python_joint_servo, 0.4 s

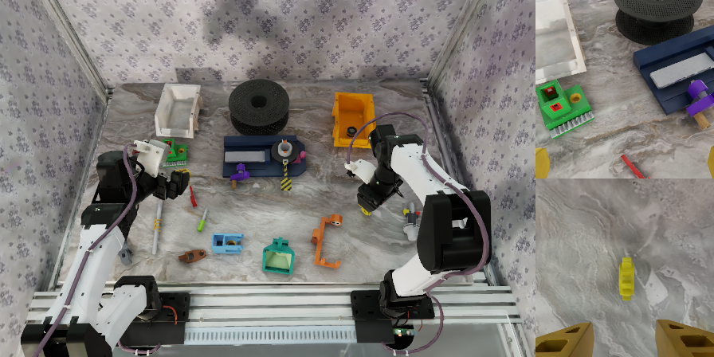R joints 5 90 62 -63 -2 -37, 255 -280 79, -4 2 -100, 65 -76 -4, 32. L joints -1 52 37 -19 20 13, 302 250 196, 78 -33 -52, -40 -92 -1, 82. Camera -161 -6 947, 49 1 -87, -1 -100 -1
right.servo_j([0.082, 1.574, 1.077, -1.105, -0.034, -0.646])
right.gripper.move(0.032)
left.servo_j([-0.016, 0.903, 0.646, -0.324, 0.354, 0.234])
left.gripper.move(0.082)

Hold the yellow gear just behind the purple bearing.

right.gripper.move(0.030)
left.servo_j([-0.016, 0.872, 0.606, -0.312, 0.368, 0.238])
left.gripper.move(0.081)
